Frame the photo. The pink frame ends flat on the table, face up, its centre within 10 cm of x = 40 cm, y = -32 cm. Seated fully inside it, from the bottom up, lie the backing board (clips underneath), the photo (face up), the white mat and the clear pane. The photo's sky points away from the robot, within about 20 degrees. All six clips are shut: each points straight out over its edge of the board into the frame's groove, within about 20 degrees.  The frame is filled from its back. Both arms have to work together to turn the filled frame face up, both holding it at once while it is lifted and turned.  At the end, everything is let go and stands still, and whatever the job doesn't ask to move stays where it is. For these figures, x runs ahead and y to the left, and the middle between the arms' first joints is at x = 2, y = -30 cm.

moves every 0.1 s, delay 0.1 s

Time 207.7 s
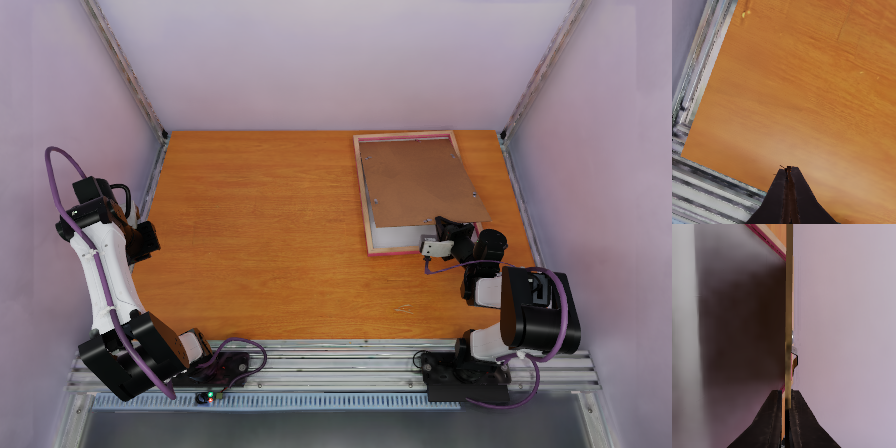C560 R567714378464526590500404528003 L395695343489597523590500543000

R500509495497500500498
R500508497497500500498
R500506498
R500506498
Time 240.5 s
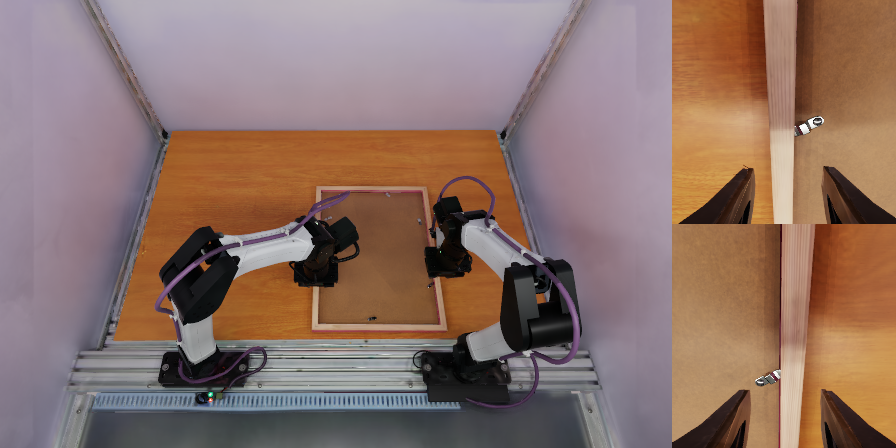C560 R567730346499600499600501500036 L489731340500600501600500501037

R500499500 L498502500
L498504500
L499504500
L500503500
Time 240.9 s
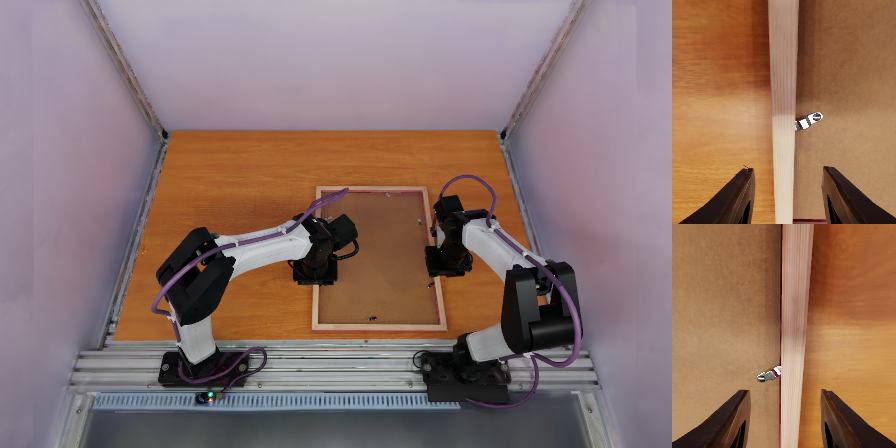C560 R567730346499600499600501500036 L489729340500600501600500501037

L500503500
L500503500
L500503500
L500503500
L500503500
L500503500
R499501499500487500500 L501504501500510501500
R497501498500474500500 L502504502500519501500
R496502497500462499500 L504504503500527501500
R496502496500456499500 L505503504500531500500
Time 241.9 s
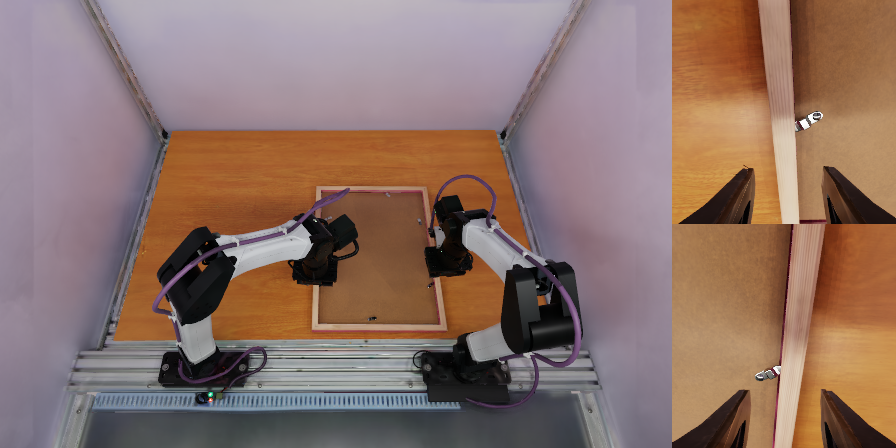C560 R567730346499600499599502511036 L489730340499600500600501492037

R496503496500452499500 L507501505501533499500
R497503495500450499500 L507500506501534499500
R497504495500450499500 L508500506501534499500
R497504494500449499500 L509500507501534499500
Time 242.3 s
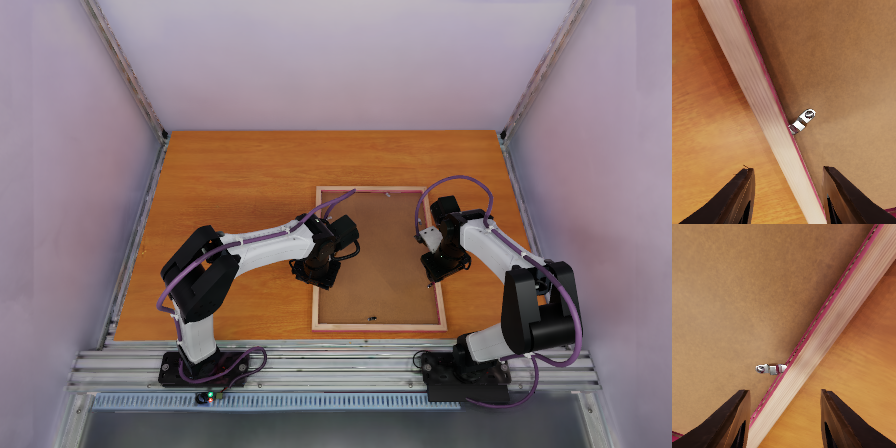C560 R565730345499600499586502550036 L489731340499600500593501463037

R497505494500449499500 L508501507501534499500
R497505493500449499500 L508500506501535499500
R497506492500449499500 L507500506501535499500
R497507492500448499500 L508500507501535499500
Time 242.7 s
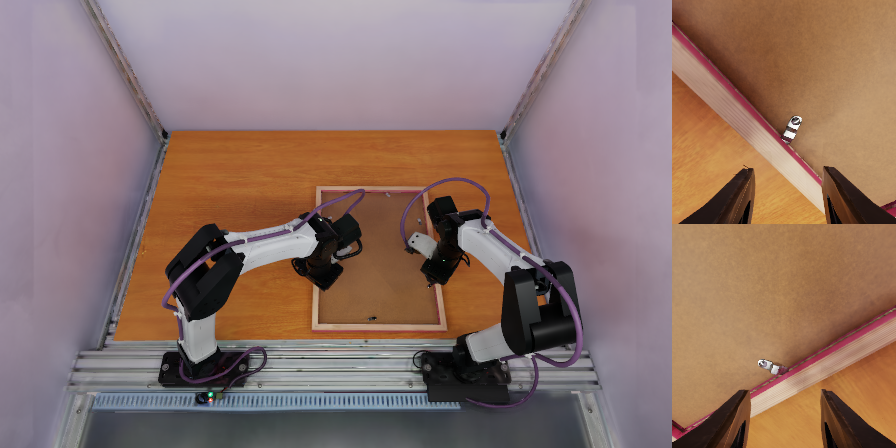C560 R564729345499600499555501583036 L491731341499600499576501435037

R498507491499448499500 L508501507501535499500
R498508490499449499500 L508501507501535499500
R498508489499449498500 L507501506501535499500
R498509488499449498500 L507500506501535499500
